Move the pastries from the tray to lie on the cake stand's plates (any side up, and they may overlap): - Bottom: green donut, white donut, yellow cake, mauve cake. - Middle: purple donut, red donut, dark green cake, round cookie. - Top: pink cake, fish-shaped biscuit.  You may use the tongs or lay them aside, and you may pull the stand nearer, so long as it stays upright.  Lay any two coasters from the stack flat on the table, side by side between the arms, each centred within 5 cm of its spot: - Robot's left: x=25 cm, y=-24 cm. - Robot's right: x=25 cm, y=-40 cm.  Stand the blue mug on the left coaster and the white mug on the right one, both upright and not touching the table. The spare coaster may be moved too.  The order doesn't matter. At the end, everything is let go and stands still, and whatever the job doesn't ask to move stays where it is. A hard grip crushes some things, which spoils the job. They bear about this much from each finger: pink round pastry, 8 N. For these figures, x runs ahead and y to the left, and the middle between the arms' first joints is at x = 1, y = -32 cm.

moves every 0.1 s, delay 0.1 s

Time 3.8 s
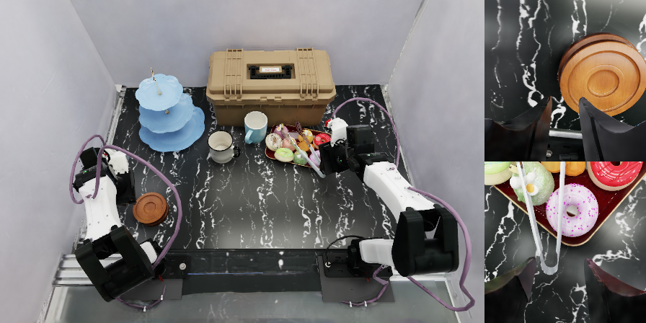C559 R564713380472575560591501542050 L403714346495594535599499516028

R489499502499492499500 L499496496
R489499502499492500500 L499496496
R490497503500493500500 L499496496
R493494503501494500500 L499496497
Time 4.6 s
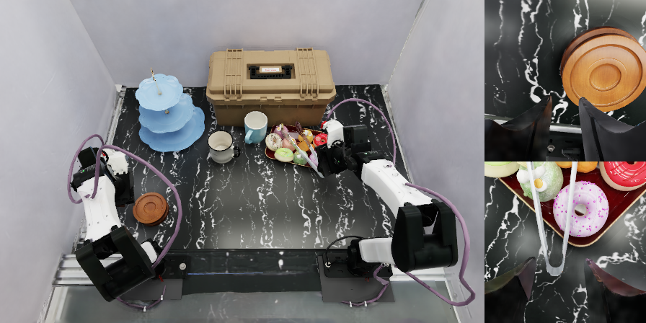C559 R562715379469577556588501547050 L403713345495594533599500515028

R495494504501496501500
R496496502
R498499500
hold
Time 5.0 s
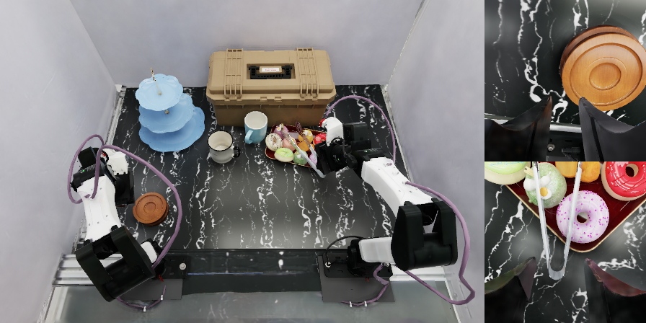C559 R560713380467575557587501549050 L403713345495594533599500515028

hold
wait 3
R498510499 L500509498
R496518498 L501516496
R496519498 L501517496
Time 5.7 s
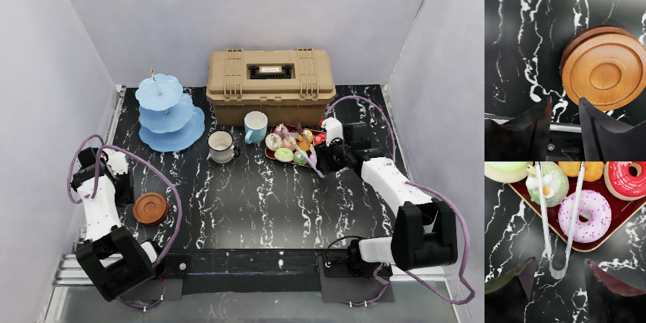C559 R560713380466576556586501550050 L403713345495594533599500516028

R498523499 L502521496
R500520502502503500500 L501520499
R501519504503503500500 L501521500
R501515503502503500500 L501518500
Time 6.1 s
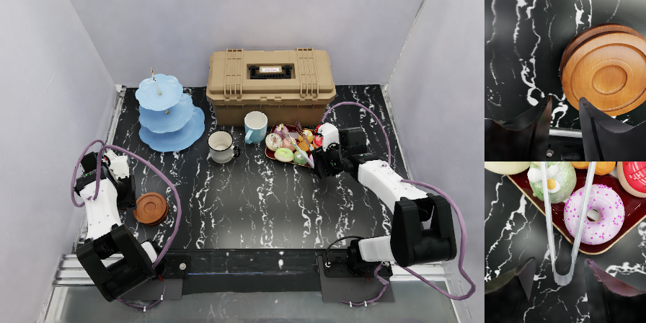C559 R559719379465577554585502552050 L403718343495595532599499516028

R502512504502503500500 L500515500
R502511505502503500500 L500513501
R502512503502503500500 L501514500
R503512502501504500500 L502513499
